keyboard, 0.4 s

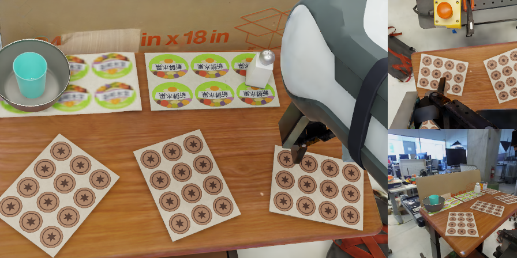R 278 603 281, 6 99 -14, -100 5 -7, 88. Camera 861, 17 88 44, 98 -19 0

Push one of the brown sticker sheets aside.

> a23 f42 w10 i1 q2
